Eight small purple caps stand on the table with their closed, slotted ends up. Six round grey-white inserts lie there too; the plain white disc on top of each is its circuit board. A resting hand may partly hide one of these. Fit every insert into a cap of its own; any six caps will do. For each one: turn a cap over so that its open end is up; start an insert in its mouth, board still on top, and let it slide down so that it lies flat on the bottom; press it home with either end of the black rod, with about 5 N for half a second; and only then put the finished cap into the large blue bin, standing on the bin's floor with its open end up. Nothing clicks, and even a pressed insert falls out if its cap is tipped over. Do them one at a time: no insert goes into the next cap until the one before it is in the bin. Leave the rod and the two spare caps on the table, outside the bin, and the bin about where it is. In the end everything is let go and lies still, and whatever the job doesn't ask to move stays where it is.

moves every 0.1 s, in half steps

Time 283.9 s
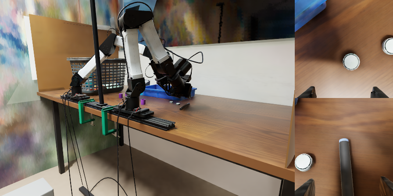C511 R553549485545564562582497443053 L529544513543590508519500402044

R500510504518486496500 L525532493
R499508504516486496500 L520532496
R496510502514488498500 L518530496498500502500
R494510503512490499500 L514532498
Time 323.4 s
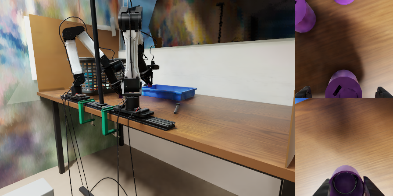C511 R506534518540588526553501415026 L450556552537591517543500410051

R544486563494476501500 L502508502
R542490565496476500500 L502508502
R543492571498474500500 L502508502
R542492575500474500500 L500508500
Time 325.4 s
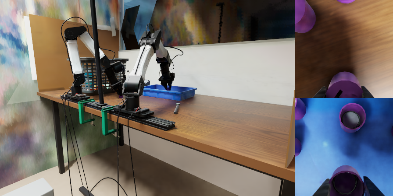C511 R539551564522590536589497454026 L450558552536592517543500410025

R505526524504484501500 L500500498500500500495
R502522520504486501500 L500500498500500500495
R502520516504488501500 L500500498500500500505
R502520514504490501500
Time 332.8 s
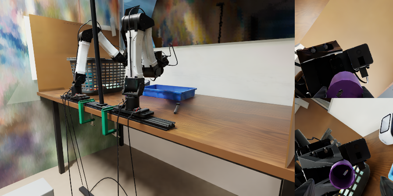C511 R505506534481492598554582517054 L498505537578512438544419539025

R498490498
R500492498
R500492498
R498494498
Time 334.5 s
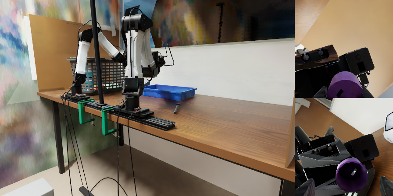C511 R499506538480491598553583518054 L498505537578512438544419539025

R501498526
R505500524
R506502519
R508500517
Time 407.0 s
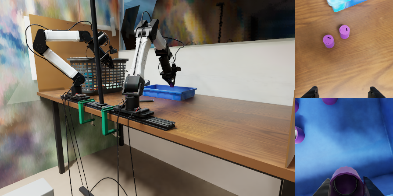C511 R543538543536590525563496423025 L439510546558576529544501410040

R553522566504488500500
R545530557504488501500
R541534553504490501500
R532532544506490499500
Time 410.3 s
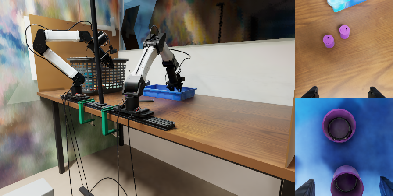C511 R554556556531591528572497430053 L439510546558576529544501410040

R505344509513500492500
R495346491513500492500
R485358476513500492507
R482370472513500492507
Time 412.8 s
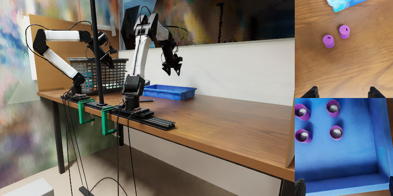C511 R546522542533589531571498430070 L439510546558576529544501410040

R500506498
R500506498
R500504500
hold
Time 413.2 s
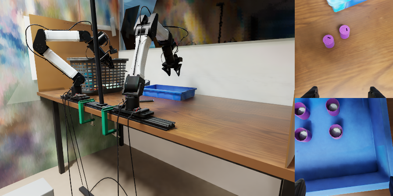C511 R545523541533589531571498430070 L439510546558576529544501410040

hold
hold
hold
hold
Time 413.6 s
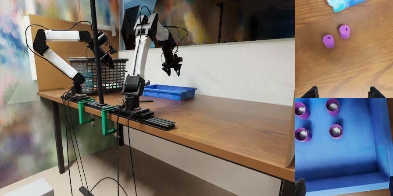C511 R545523541533589531571498430070 L439510546558576529544501410040

hold
hold
hold
hold
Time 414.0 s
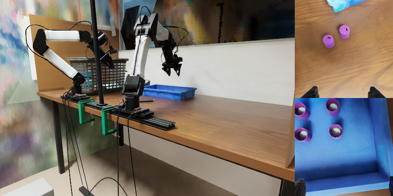C511 R545523541533589531571498430070 L439510546558576529544501410040

hold
hold
hold
hold
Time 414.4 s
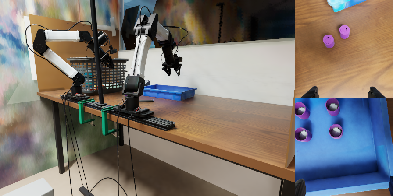C511 R545523541533589531571498430070 L439510546558576529544501410040

done
